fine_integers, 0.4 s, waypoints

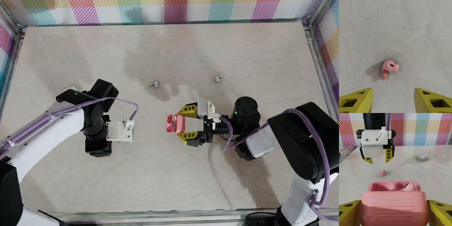R 286 -37 104, 8 99 -7, 100 -8 -1, 60. L 253 192 58, -1 1 -100, -100 -9 1, 39. Camera -6 2 812, 42 -1 -91, -3 -100 -1
28622,-3740,10446,-13252,-12158,-12252,6019,25331,19188,5844,23206,-21154,-225,3944

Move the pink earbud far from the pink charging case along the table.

28625,-3739,10463,-13235,-12168,-12273,1964,25827,19032,3127,23340,-21092,-122,4012
